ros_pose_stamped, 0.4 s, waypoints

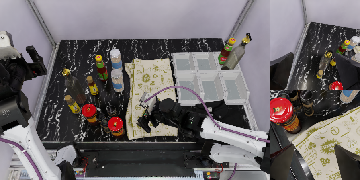R 160 -12 159, 42 77 -48, 88 -48 1, 85. L 230 380 462, 96 21 -20, 22 -98 1, 86. Camera -177 6 953, 51 2 -86, 0 -100 -2
right_pose: {position: {x: 0.1605, y: -0.0116, z: 0.1592}, orientation: {x: -0.740, y: -0.440, z: -0.440, w: 0.257}}
right_gripper: {position: 0.0850}
left_pose: {position: {x: 0.2297, y: 0.3799, z: 0.4624}, orientation: {x: -0.770, y: -0.086, z: -0.629, w: 0.066}}
left_gripper: {position: 0.0864}

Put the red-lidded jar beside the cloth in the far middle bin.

right_pose: {position: {x: 0.1174, y: 0.0735, z: 0.1645}, orientation: {x: -0.697, y: -0.517, z: -0.400, w: 0.294}}
right_gripper: {position: 0.0858}
left_pose: {position: {x: 0.2298, y: 0.3798, z: 0.4626}, orientation: {x: -0.770, y: -0.086, z: -0.628, w: 0.066}}
